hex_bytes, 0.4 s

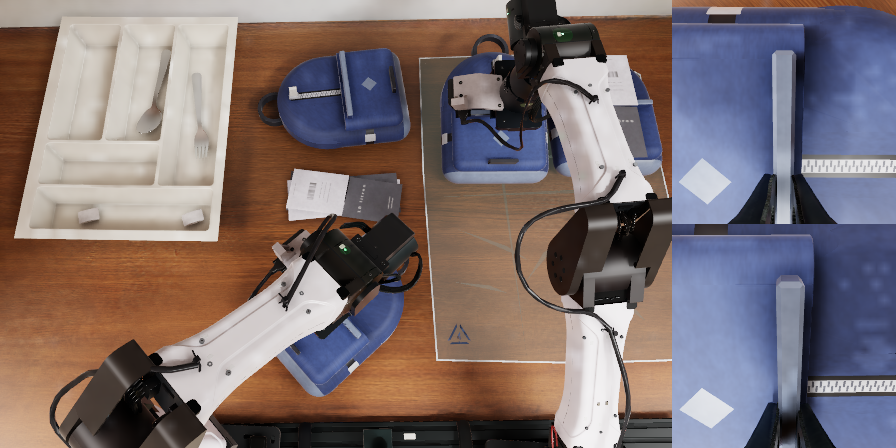R 256 791 461, 2 97 23, 0 -23 97, 9. L -23 796 153, -11 99 9, 74 2 67, 9. Camera 896, -2 95 32, 100 2 0

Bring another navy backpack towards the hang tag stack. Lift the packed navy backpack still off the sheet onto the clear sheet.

80584B88B810800809F0F7EE7FF85B7FD812801FFF
